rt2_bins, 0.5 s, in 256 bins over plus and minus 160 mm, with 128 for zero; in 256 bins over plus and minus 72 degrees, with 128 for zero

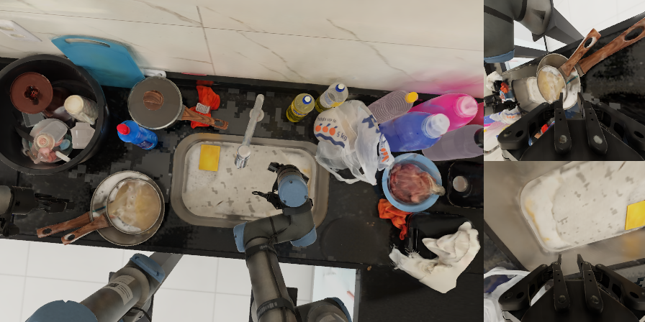R 493 -258 205, 21 -7 -97, 31 95 0, 35. L 323 431 323, -10 -54 -84, 16 82 -55, 31. Camera 456 -100 1331, 5 0 -100, 8 -100 0

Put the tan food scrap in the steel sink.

0 127 128 130 128 128 128 151 128 128 127 128 128 128 165
